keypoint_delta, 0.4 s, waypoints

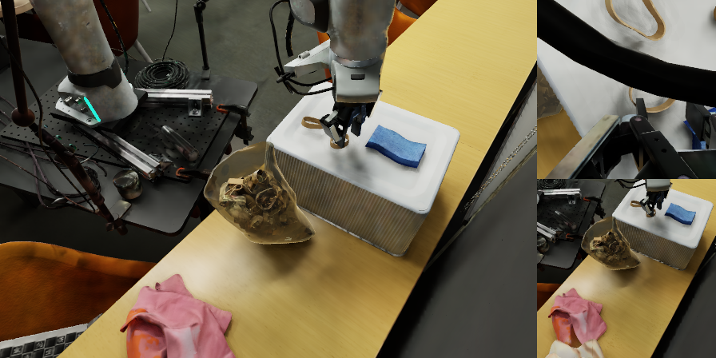R 166 496 502, 12 99 6, 78 -13 61, 42. Camera 683, 0 79 62, 100 0 0

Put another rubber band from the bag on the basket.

R500402522467505479530494528
